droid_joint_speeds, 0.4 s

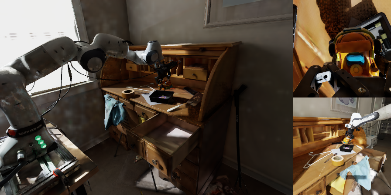R joints -21 66 19 -46 -21 129 -79, 860 -181 324, 32 -6 -95, -91 26 -32, 69. Camera -58 -791 666, 69 62 -38, 64 -76 -7

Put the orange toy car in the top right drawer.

[-0.03, -0.06, 0.01, -0.08, 0.00, 0.01, 0.01, 0.66]
